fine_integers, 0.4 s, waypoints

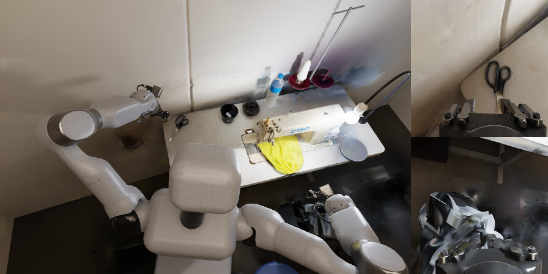R 170 -618 789, 24 -26 -94, 39 -86 34, 10. L 535 200 919, 38 -14 -91, -34 -94 0, 40. Camera -149 -35 1943, 50 2 -87, 8 -100 3
17006,-61819,78859,27483,6227,2505,991,53525,20030,91917,29575,-5156,6315,3985

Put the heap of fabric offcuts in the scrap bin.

18309,-64269,63105,27475,2769,2177,0,53527,20049,91910,29582,-5169,6308,3908
